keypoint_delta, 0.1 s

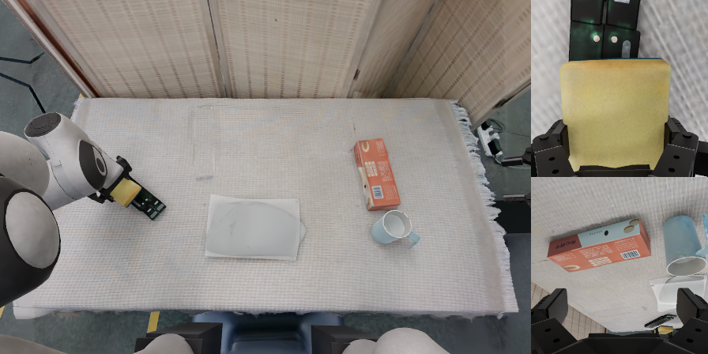R 558 609 259, -68 71 20, -29 0 -96, 85. L -440 793 310, 0 100 -3, -50 -2 -87, 61. Camera 852, 0 92 40, 100 0 0

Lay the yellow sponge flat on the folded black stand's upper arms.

R500500500500500500500501500 L499527511521502541483499470
